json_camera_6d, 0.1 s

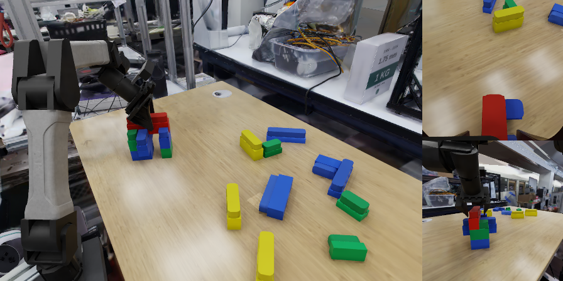R -190 -56 834, 72 55 43, 8 54 -84, 64. Camera 514, -5 -83 -55
{"arm": {"position": [-0.190, -0.056, 0.834], "rotation": [0.688, -0.640, -0.342, 0.084, 0.539, -0.838], "gripper": 0.064}}

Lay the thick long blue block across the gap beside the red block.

{"arm": {"position": [-0.188, -0.059, 0.831], "rotation": [0.673, -0.650, -0.354, 0.083, 0.542, -0.836], "gripper": 0.064}}
